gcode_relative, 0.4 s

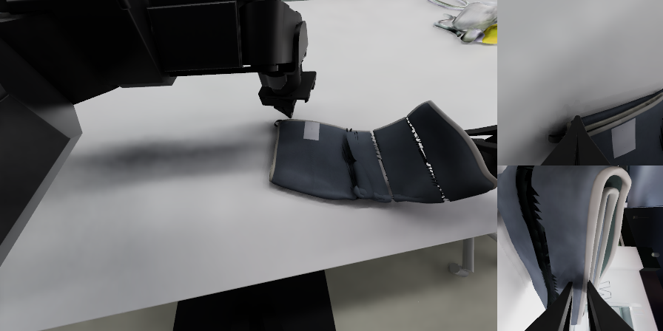R 385 -313 100, 35 93 -4, 0 4 100, 15. L 525 -78 29, 10 -34 -93, -43 -86 27, 0. Base. Camera 218 27 306, 49 0 -87, 1 -100 0

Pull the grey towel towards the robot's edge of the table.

T1 G91 G1 X-0.1 Y-0.5 Z0.0 A0.0 B0.0 C0.0 S0.2
T2 G91 G1 X4.1 Y2.1 Z1.5 A0.0 B-0.2 C0.2 S0.0
